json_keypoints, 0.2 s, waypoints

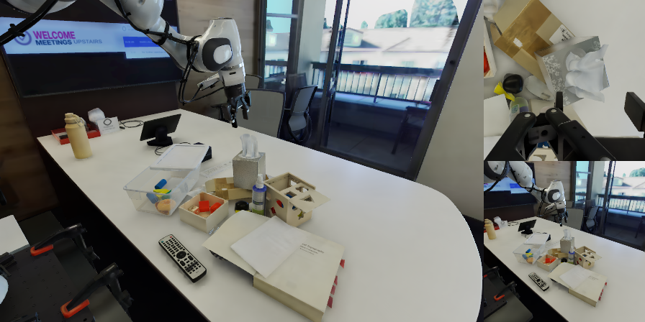R 798 39 333, 25 2 -97, 97 1 25, 65. Camera 112 -530 594, 70 57 -43, 63 -77 0
{"arm": {"points": [767.6, 36.9, 449.4, 756.3, 38.8, 322.5, 839.0, 39.5, 343.9]}}

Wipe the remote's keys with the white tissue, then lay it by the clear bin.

{"arm": {"points": [778.2, 39.9, 446.4, 767.1, 39.7, 319.5, 849.8, 38.1, 341.1]}}
